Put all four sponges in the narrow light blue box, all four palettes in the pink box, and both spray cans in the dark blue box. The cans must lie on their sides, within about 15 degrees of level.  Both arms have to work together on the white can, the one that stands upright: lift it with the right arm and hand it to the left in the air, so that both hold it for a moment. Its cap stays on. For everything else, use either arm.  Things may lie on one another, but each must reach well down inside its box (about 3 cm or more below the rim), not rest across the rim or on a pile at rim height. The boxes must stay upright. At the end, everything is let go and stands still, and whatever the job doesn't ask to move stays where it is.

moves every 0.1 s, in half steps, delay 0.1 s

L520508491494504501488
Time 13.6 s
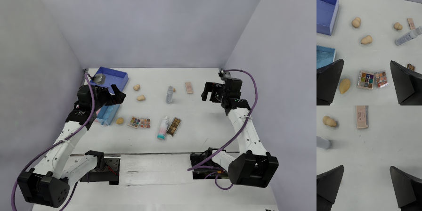C559 R578661371491560580599511503087 L448653363531538587592464483087

L541516484488508502488
L563524476479510503491
L571526473475512504500
L569518473475508504500
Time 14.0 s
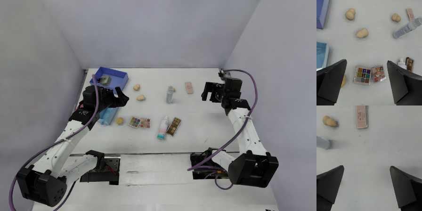C559 R578661371491560580599511503087 L455658360536545582591465480075

L569506477479506503500
L569506477479506503500
L569508477477506502500
L569510477477506502500
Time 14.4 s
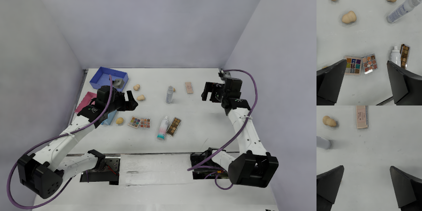C559 R578661371491560580599511503087 L467663355540557572591465477075

L571510477475506502500
L571510475478506500500
L573508475476506500500
L573508473478506500500
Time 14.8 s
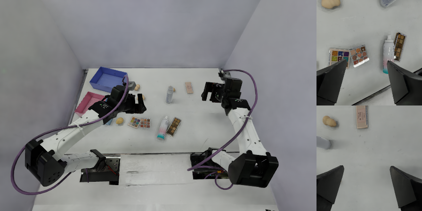C559 R578661371491560580599511503087 L479668350543567560590465476075

L575508476475506502500
L575510474475508502500
L575510474475508502500
L576512472476508500500
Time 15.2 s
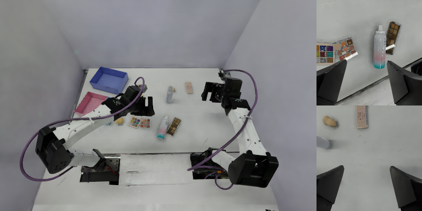C559 R578661371491560580599511503087 L490672345544576548590464475075

L578512468474510500500
L580510466474510500500
L583510465472512499500
L578520466474512500500
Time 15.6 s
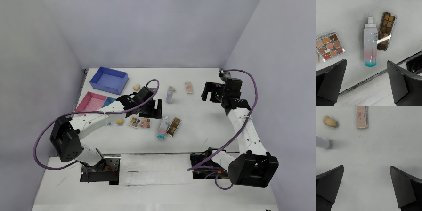C559 R578661371491560580599511503087 L502677342543582537590464475075

L568526468476510498500
L547522475480508497500
L531520483487504496500
L524514492493502495500
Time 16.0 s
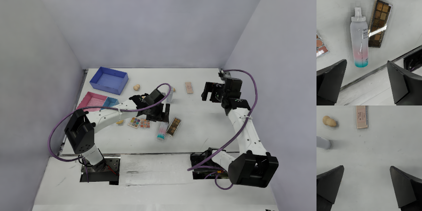C559 R578661371491560580599511503087 L510684337543587525590464474075

L521514495497502493500
L521518495497502493500
L515522494497502493500
L513524494497502495500
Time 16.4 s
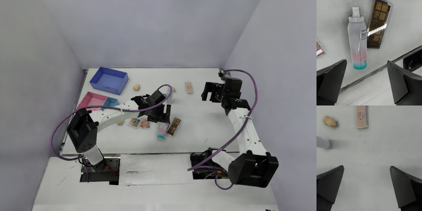C559 R578661371491560580599511503087 L511686337543587524589463474075

L511518496
L513514496
L511516496
L509520493
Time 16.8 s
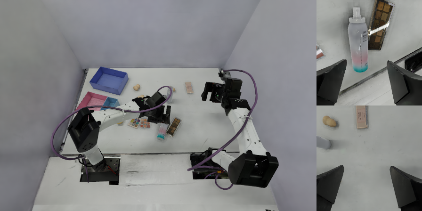C559 R578661371491560580599511503087 L512689337544587524589462474075

L509518493
L509512493
L511506496
L511504494
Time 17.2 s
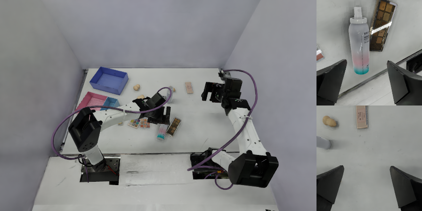C559 R578661371491560580599511503087 L511691337544587524589462474075

L509504493
L507504493
L507504493
L505502495
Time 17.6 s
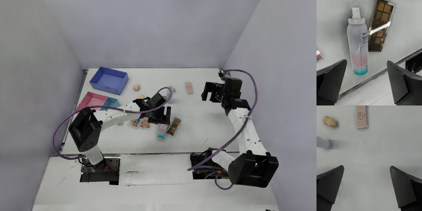C559 R578661371491560580599511503087 L512691337545586524589461474075

L503500496
hold
hold
hold
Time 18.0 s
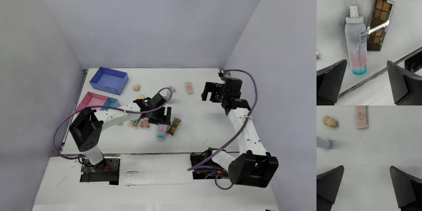C559 R578661371491560580599511503087 L513691336545586523588461474075

hold
L502514500
L506530499
L506544499
L506548501
L505532505
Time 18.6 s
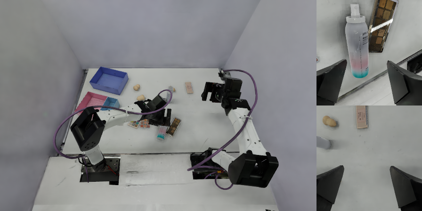C559 R578661371491560580599511503087 L513696335545587522588461474075

L507522507
L509518509505498495500
L507516507
L503520505
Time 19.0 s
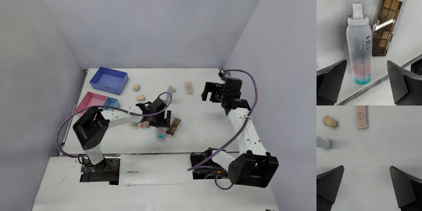C559 R578661371491560580599511503087 L513700336545586522588460474075

L505516507
L505516507
L503518505
L503520505
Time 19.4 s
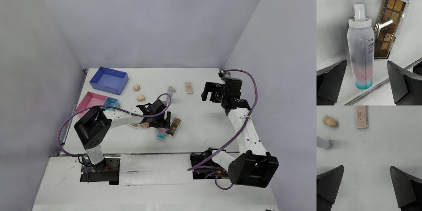C559 R578661371491560580599511503087 L513703336546586523588460474075

L501518504
L503512505
L501506504
L503500505502500500460
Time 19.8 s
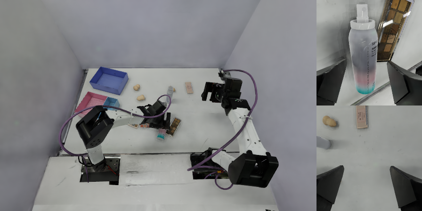C559 R578661371492560580599511503087 L513706336546586523588460475075

L501500504502500500460
L500500502502500500460
L500500502502500500460
L500500502502500500460
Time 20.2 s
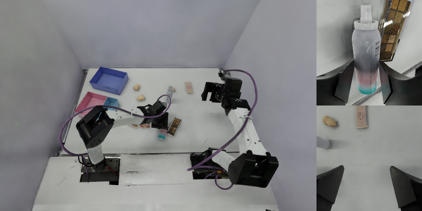C559 R578661371492560580599511503087 L514706336546586523588460474044

L500500502502500502460
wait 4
R481498505498492498500 L500472502
R460494510497482495500 L500444500
R445490515497476495500 L490418511500496500490
R434480520499470494500 L484394522503492496490
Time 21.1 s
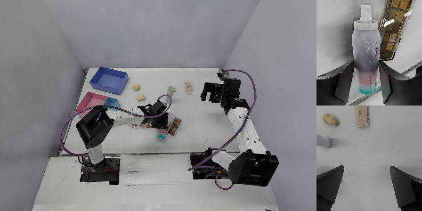C559 R575663371489562578599510505087 L513705335544587521589461475044

R440468521503472492500 L481380529505490493490
R440464521503470492500 L469378544508484489490
R440468519503470492500 L456388558508478489490
R438470520501470494500 L443400564506474491490
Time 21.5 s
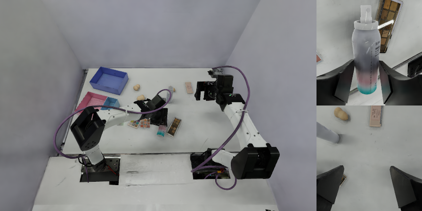C559 R567662373481564574598508518087 L511694338544587523589461478044

R426470520499464494500 L438410567506472491490
R416468521499460494500 L440412567506470491490
R407466521499456492500 L440422569508470489490
R404468519499454492500 L440430571508468489490
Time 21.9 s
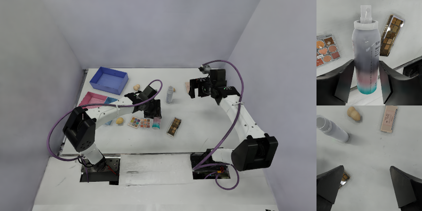C559 R557660377473567569595505532087 L501687347541587529591461490044

R404470519497454493500 L437440575510468487490
R406472519497452493500 L435448577510466487490
R408482516497454493500 L437448577512466488490
R409494512497454493500 L437450577514466488490
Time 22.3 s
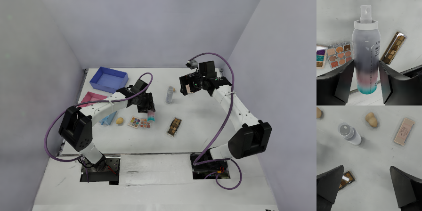C559 R543658381463570561586502551087 L491685357536586535591460504044

R430514505499464496500 L439450579514468486490
R451530502500474498500 L440450581516468486490
R474530500502484500500 L438452585516468486490
R482528501504488503500 L439452587518466487490
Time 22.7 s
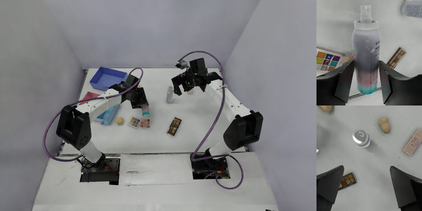C559 R535662382457573553578501563087 L481684366532586540589459518044

R481524503505490505500 L441454590518466487490
R479520507507490505500 L441456592518466489490
R481510507507492505500 L442458596516466488490
R480498509507492505500 L440462596516466490490
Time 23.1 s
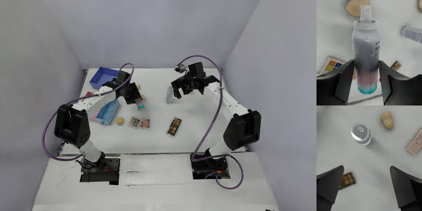C559 R535668381457575551577501563087 L471683375527584547584456531044

R480490509507492505500 L438464595516466490490
R481490507507492505500 L434464593516466490490
R481490505507492505500 L434462595516466490490
R481490505505492505500 L432460594518466491490
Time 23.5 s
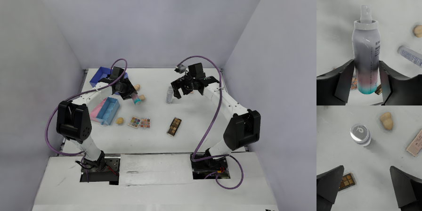C559 R534668382457574552577500564087 L462683386521583552578454543044

R483492503505492505500 L432460594518466491490
R488496500502494502500 L430460594518466491490
R494498501 L430460594517466493490
L428460594517464493490
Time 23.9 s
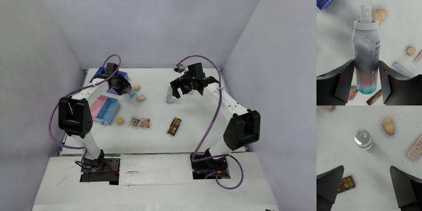C559 R532667382454572552575500566087 L452683396514582556569452554044

L428460592515464492490
L426458591515464492490
L422460591515464492490
L421462585513464494490
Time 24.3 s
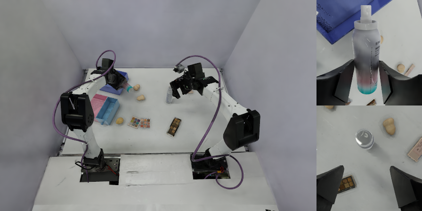C559 R532667382453572551574501567087 L443682408507580560559449562044

L420466580513464494490
L420468578511464496490
L419468576511464496490
L417466574509462495490
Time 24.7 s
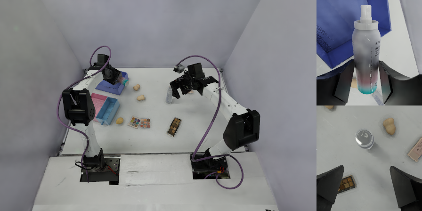C559 R532667382453572551574501567087 L433682419499578562548446569044

L415468571509462495490
R502496500 L414468569509462495490
R502496500 L416478567507462495490
L417488563505464497490
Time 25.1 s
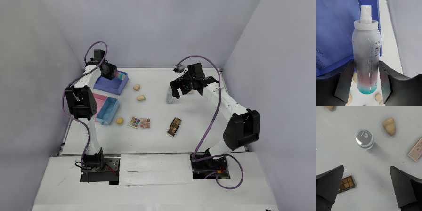C559 R532667382453572551574501567087 L423682430491577563536444574044

L434506546500470498490
L447524526496476501490
L464528508494484501490
L473520504495488503490
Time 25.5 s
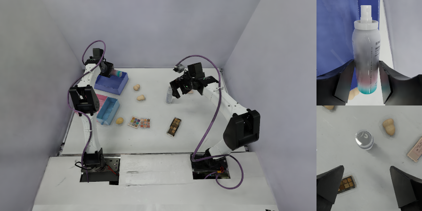C559 R532667383453572552574500567087 L416687437485579559527445579044

L477510506499492504490
L476504510501492504490
L480504513501494504490
L480510513501494504490
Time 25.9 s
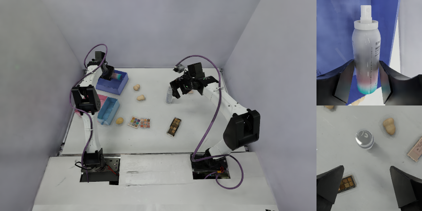C559 R532667382453572551574501567087 L415695437483582555526450583044

L480512511499494504490
L482508509499494506490
L482496509501494504490
L484492510503496505490
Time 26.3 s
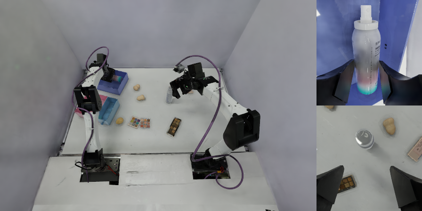C559 R532667382453572551574501567087 L414701437482584551525454585044

L482488509503496505490
L484488512505496505490
L484488512505496505490
L484488510503496505490
